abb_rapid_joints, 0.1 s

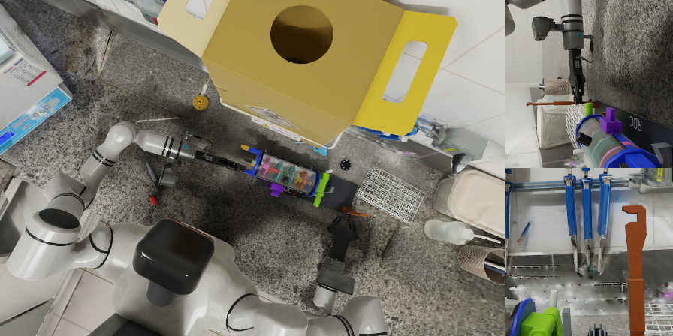R joints -166 -79 -35 -80 -72 111 -195, 290 -366 64, 99 8 -8, 8 -100 0, 12. L joints -8 -106 99 96 84 69 -15, 282 -10 97, 14 -93 -35, -5 34 -94, 34. Camera 216 -84 933, 10 4 -99, 41 -91 0
T_ROB_R: MoveAbsJ [-165.6,-79.3,-34.8,-79.7,-71.8,111.3,-195.2], vmax, fine, tool0;
T_ROB_R: g_MoveTo 11.7;
T_ROB_L: MoveAbsJ [-7.9,-106.0,98.5,96.2,84.3,69.4,-15.3], vmax, fine, tool0;
T_ROB_L: g_MoveTo 34.0;

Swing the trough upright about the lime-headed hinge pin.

T_ROB_R: g_MoveTo 0.0;
T_ROB_L: MoveAbsJ [-9.6,-103.6,97.7,102.5,86.1,68.8,-23.1], vmax, fine, tool0;
T_ROB_L: g_MoveTo 33.9;
